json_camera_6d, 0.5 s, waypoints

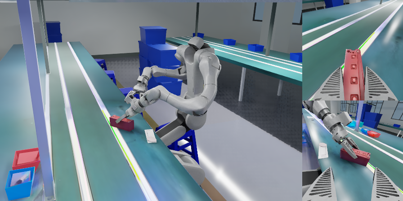R -132 15 2017, -31 73 -61, -95 -22 22, 119. L -211 133 1881, -63 47 62, 55 -29 78, 67. Camera 832, 0 -94 -34
{"right": {"position": [-0.132, 0.015, 2.017], "rotation": [-0.030, -0.645, -0.764, -0.950, -0.219, 0.221], "gripper": 0.119}, "left": {"position": [-0.211, 0.133, 1.881], "rotation": [-0.549, -0.833, 0.077, 0.554, -0.293, 0.779], "gripper": 0.067}}

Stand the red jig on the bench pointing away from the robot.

{"right": {"position": [-0.136, 0.029, 1.999], "rotation": [0.028, -0.663, -0.748, -0.993, -0.107, 0.058], "gripper": 0.119}, "left": {"position": [-0.182, 0.098, 1.867], "rotation": [-0.440, -0.879, 0.183, 0.735, -0.235, 0.636], "gripper": 0.025}}
